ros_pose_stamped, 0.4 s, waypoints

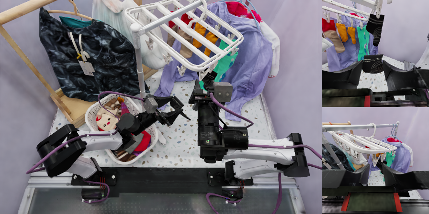R 199 -124 457, 97 -5 22, -5 -100 0, 41. L 236 -46 263, 51 -80 31, -85 -51 10, 65. Camera -165 16 957, 49 -1 -87, 0 -100 1
right_pose: {position: {x: 0.1989, y: -0.1239, z: 0.4569}, orientation: {x: 0.624, y: -0.018, z: 0.781, w: 0.019}}
right_gripper: {position: 0.0413}
left_pose: {position: {x: 0.2364, y: -0.0463, z: 0.2627}, orientation: {x: 0.528, y: -0.255, z: 0.690, w: 0.424}}
left_gripper: {position: 0.0652}

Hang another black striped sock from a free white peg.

right_pose: {position: {x: 0.1989, y: -0.1240, z: 0.4569}, orientation: {x: 0.624, y: -0.018, z: 0.781, w: 0.019}}
right_gripper: {position: 0.0416}
left_pose: {position: {x: 0.2375, y: -0.0732, z: 0.3218}, orientation: {x: 0.435, y: -0.261, z: 0.734, w: 0.451}}
left_gripper: {position: 0.0541}
